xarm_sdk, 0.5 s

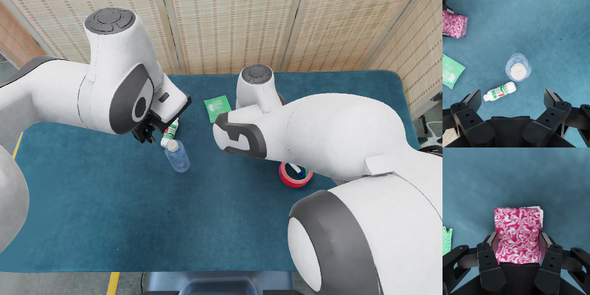R 587 -110 33, -1 -1 -100, -86 -50 1, 53. L 517 121 251, 0 0 -100, -78 62 0, 85. Camera 213 -37 843, 38 2 -92, -1 -100 -3
right.set_servo_cartesian([586.6, -109.8, 33.2, 179.6, -0.1, -59.8])
right.set_gripper_position(533)
left.set_servo_cartesian([517.3, 121.3, 250.9, 179.9, 0.1, -128.7])
left.set_gripper_position(849)

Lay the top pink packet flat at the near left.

right.set_servo_cartesian([546.4, -89.4, 83.8, 179.7, 0.0, -59.8])
right.set_gripper_position(132)
left.set_servo_cartesian([517.2, 121.3, 250.9, 179.8, 0.0, -128.7])
